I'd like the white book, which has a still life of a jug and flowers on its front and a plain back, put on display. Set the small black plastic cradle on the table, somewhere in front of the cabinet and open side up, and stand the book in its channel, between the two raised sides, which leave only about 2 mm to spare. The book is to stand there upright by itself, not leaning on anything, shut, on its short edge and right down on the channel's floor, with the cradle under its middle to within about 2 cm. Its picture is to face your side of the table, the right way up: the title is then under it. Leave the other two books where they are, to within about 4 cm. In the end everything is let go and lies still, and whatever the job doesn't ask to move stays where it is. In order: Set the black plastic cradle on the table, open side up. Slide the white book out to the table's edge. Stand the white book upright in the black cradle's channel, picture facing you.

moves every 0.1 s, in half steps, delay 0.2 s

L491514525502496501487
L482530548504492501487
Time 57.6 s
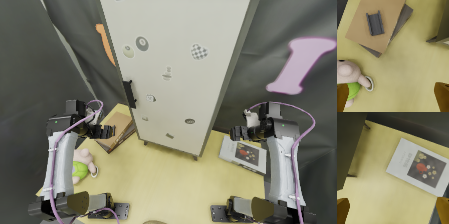C546 R588644348500588547600500500093 L412645352501589546600500498093

L480532552504492501493
L477542559502490501500
L472544563502488501500
L470550564502486501500
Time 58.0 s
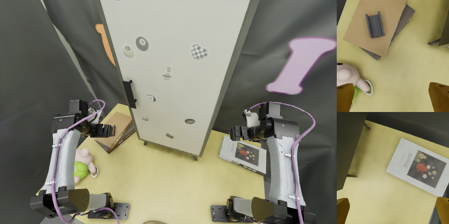C546 R588644348500588547600500500093 L411650357501589546600499499081

L467560564499486502500
L467560564499486502500
L468556563499486502500
L468558563499486502500
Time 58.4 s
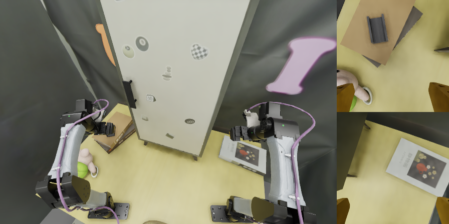C546 R588644348500588547600500500093 L408658365500590543600499503081

L466562562497486501500
L467560557497486501500
L466562559496486502500
L467560557496486502500
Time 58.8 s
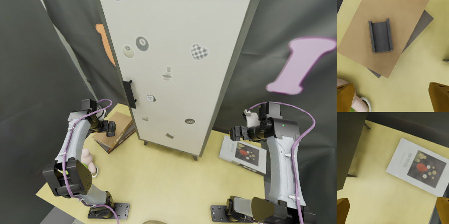C546 R588644348500588547600500500093 L405668374498592540600499508081

L469556554496486502500
L474536543499488502500
L474520538502490504500
L476510537505492503500
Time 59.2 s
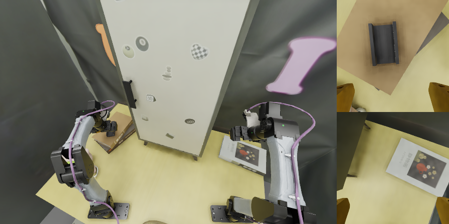C546 R588644348500588547600500500093 L402680381497594534599499512081

L476508537503492502500
L478512533502492501500
L481510528501492503500
L482506524502494504500
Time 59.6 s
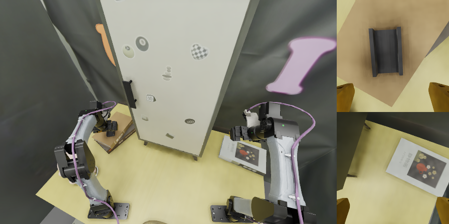C546 R588644348500588547600500500093 L401684385497594533599499514081

L483504522502494504500
L482502524503494502500
L483504525502494501500
L484502521502494501500
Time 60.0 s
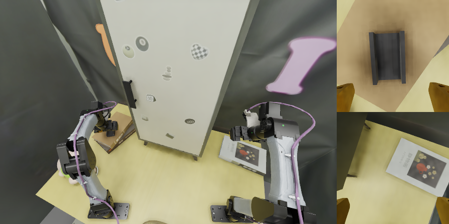C546 R588644348500588547600500500093 L400687387496595531599499515081

L486500517503494502500
L487496513503496502500
L487494513503496502500
L486494510
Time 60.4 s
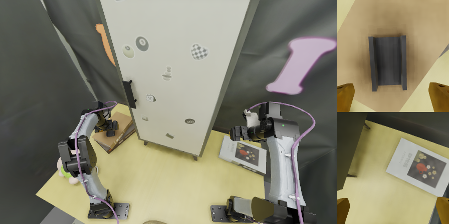C546 R588644348500588547600500500093 L400688388496595531599499516081

L486494510
L488494507
L492496504
L496498502
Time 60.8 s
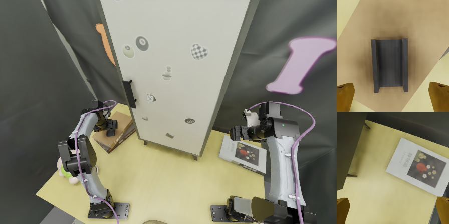C546 R588644348500588547600500500093 L399688389496595532599499517081

hold
hold
hold
L498514511502498501500
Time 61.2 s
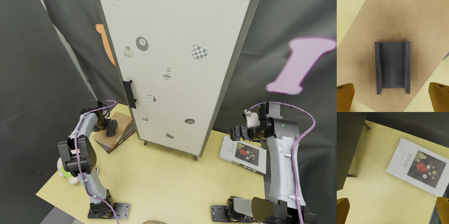C546 R588644348500588547600500500093 L398687390495595532598499518081

L496528521506498502500
L494540523
L496544517
L498548506
L500544500
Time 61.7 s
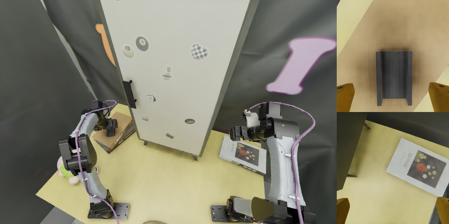C546 R588644348500588547600500500093 L397689393493593535598500519081

L501540496494500498500
L503538492494500498500
L505538489491500499500
L503540488491500499500
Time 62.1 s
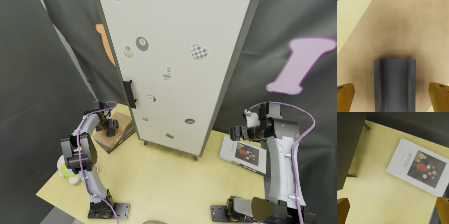C546 R588644348500588547600500500093 L396693395493593536598500519081

L504542486491500499500
L506538484492500497500
L506532484492500497500
L506526484494500498500
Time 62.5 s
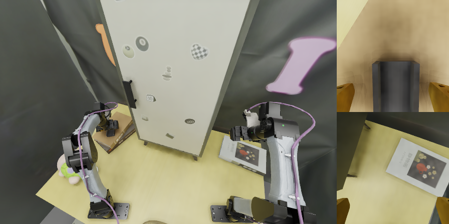C546 R588644348500588547600500500093 L396696396493594535598500519081

L507524486494502498500
L506524484494502498500
L506524484494502498500
L506518487494502498500
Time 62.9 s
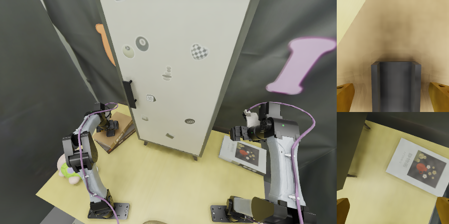C546 R588644348500588547600500500093 L396697396493594535598500519081

L504508493
L504504498
L504502498
L504502498
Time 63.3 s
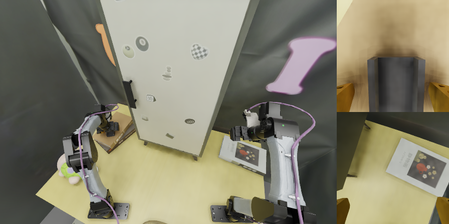C546 R588644348500588547600500500093 L396699394494594532598500519081

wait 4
L501502498500500500460
L501502498500500500460
L501500498500500500480
L501500498500500500492
L500500500500500500492
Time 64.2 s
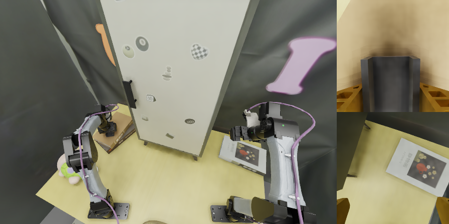C546 R588644348500588547600500500093 L397700394494595532598500519050

L500500500500500500492
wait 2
L501500498498502499490
L502500497
L521486483497516501490
L538470468497530501490
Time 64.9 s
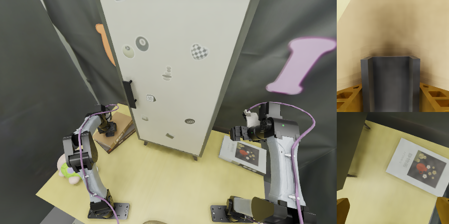C546 R588644348500588547600500500093 L397700394494595532598500519050

L554458447497542501490
L570446434498550499490
L567444443499544497490
L565446442502546497490
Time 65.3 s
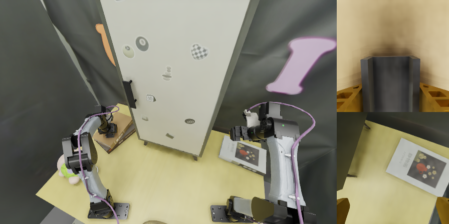C546 R588644348500588547600500500093 L399699390496595531600502509050

L562454436505548496490
L553464442505540496490
L559464443505542496490
L564466444507544497490
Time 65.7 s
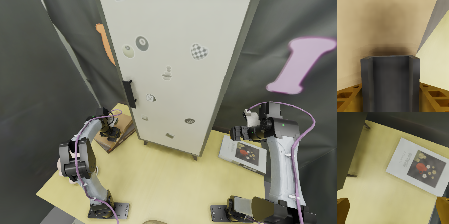C546 R588644348500588547600500500093 L407697380502596529599501489050

L557470451505538496490
L562472447506542494490
L564476447509544494490
L559478451506538494490
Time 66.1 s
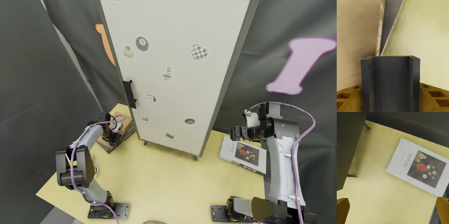C546 R588644348500588547600500500093 L415696372507596527596501471050

L564478454509540494490
L568478456510544492490
L558482459509538494490
L564482461510540492490
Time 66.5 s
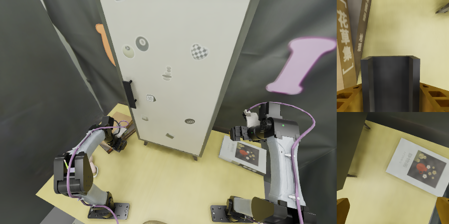C546 R588644348500588547600500500093 L422697364512596524589500455050

L570486460510544492490
L560484468510536492490
L564486468511540491490
L568486466514542490490
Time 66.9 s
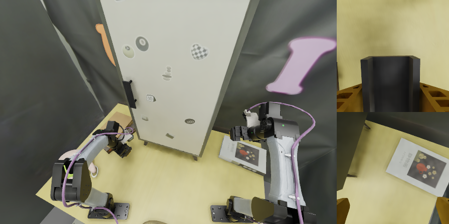C546 R588644348500588547600500500093 L431700356517596520579498439050

L559486472513536492490
L566486469511540491490
L569488472512542489490
L560488475511536491490
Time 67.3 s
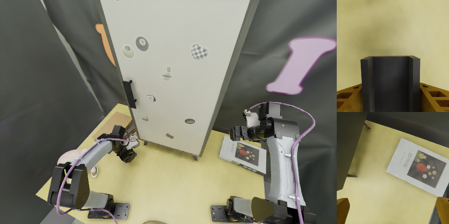C546 R588644348500588547600500500093 L439702349521596516567498426050

L565488471511538488490
L570488470511542488490
L560486478511534488490
L567488472511538488490
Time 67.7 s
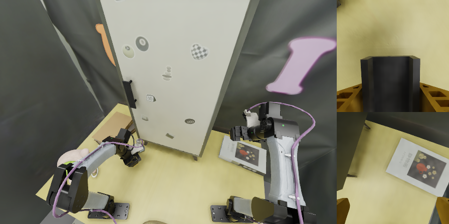C546 R588644348500588547600500500093 L447705344524596512552498415050

L570490470511540488490
L560488478508534488490
L565490474508538488490
L572494471506540487490
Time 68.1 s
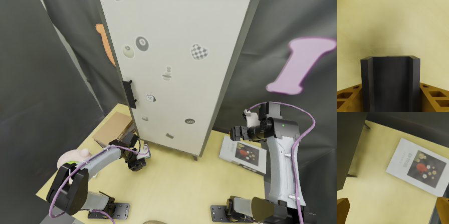C546 R588644348500588547600500500093 L455707338527596508535498406050

L561494473505534489490
L567502468502538489490
L571506466501540491490
L562504472501534491490
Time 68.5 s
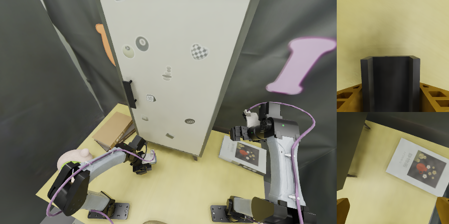C546 R588644348500588547600500500093 L464708334530595505518500402050

L568504466501536491490
L574504468502538489490
L567502472501534488490
L573502469501536488490
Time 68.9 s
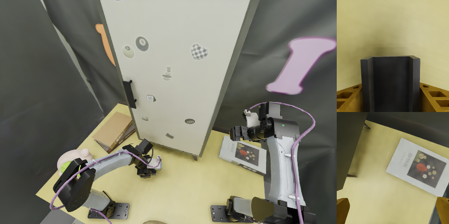C546 R588644348500588547600500500093 L472711329530595500501499400050

L577496474503536488490
L579494476503536488490
L577492482503532485490
L570488492503524485490
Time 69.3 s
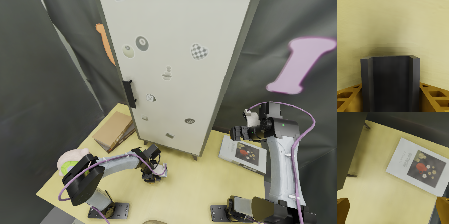C546 R588644348500588547600500500093 L479716322528596493483498402050

L565488493503520485490
L560486492503520485490
L554482495502516487490
L546480499502512487490
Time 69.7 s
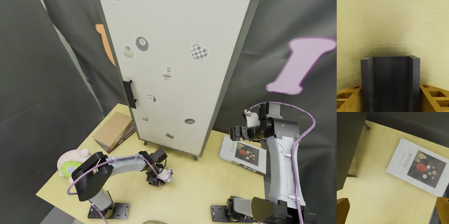C546 R588644348500588547600500500093 L485719319527596490472498404050

L538482501499508487490
L531486501498506489490
L524492499497506491490
L523494498497506491490
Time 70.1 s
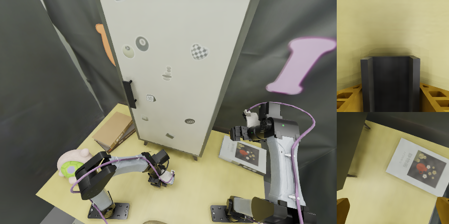C546 R588644348500588547600500500093 L488720318528596490468499405050

L521496497496506492490
L518494495497504493490
L515494496496504495490
L513494494496504495490
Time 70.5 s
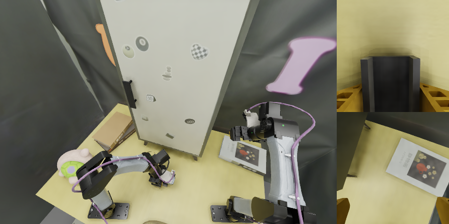C546 R588644348500588547600500500093 L489720319530595490467500405050

L513494494496504495490
L513494494498504496490
L511494495
L509494497
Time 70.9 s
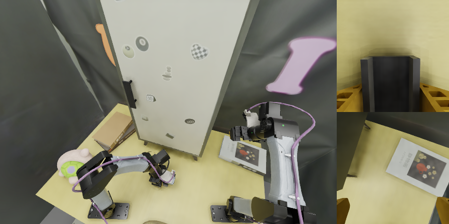C546 R588644348500588547600500500093 L490720319530595489467500405050

L507494497
L506494499
L504494501
L504494501
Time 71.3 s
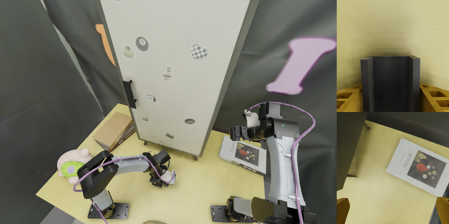C546 R588644348500588547600500500093 L490720318531594488466500406050

L504494501
L502494501
L502496501
hold
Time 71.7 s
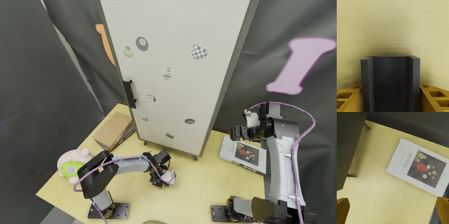C546 R588644348500588547600500500093 L491720318531594488466500406050

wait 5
R500520522501510503460 L495498497499500502531
R500542543502518504460 L492500494498500503531
R497564555500522507460 L489482495496500502519
R496572560498524506460 L487464494
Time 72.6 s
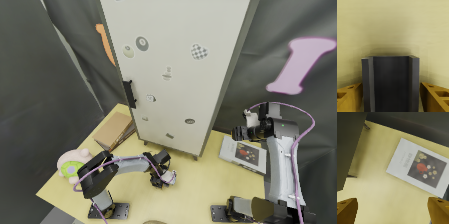C546 R587646349500588547600501498064 L491720318531594488466500406069

R499566559499524504460 L486452496494502501500
R497566558499524504475 L483444501497498491500
R496568557498522506493 L479446503498496482500
R496568553498522506500 L473452504497492479500
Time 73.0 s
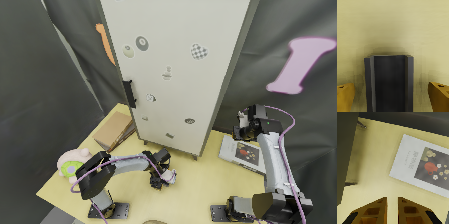C546 R586658355501590543599505489003 L491715318532594487465499406079

R494572552497522505500 L465472498495490475500
R494574552495522504500 L460492492493490474500
R493570550495520504500 L461504493493490471500
R493574550494520506500 L471500500498490467500
